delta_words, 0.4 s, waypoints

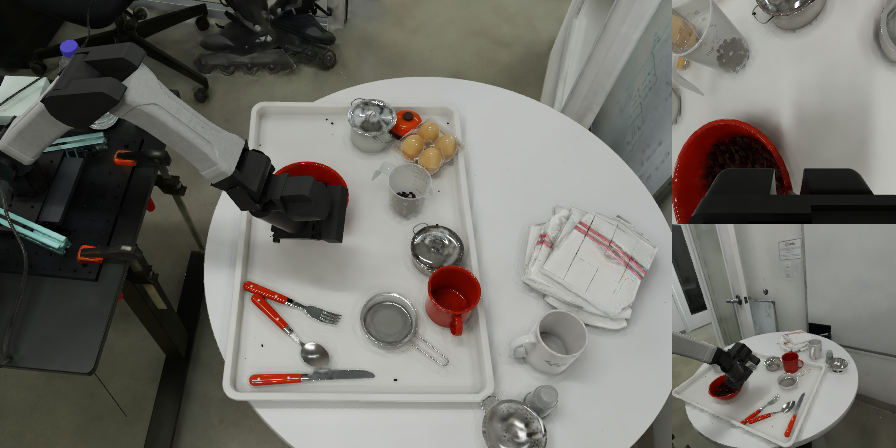R -67 973 579, 45 86 24, -12 32 -94, 1. Camera 1030, 0 85 52, 100 0 0

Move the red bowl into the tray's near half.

R right 1 down 2 away 3 tipaway 1 tipright 1 close 1
